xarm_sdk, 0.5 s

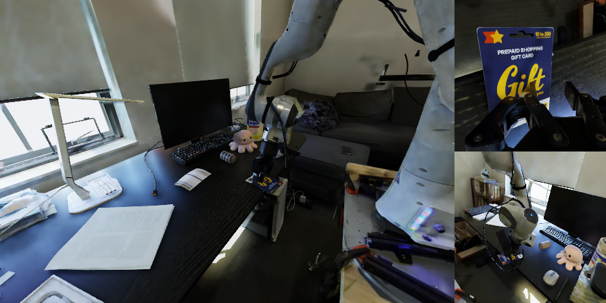R 441 -24 25, 13 47 -87, 20 85 49, 45. Camera 215 531 452, 50 -75 -44, -84 -54 -5
arm.set_servo_cartesian([440.6, -23.6, 24.8, 150.7, 0.7, 166.4])
arm.set_gripper_position(431)

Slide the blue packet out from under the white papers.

arm.set_servo_cartesian([407.2, -27.1, 18.2, 153.0, -0.1, 166.8])
arm.set_gripper_position(436)
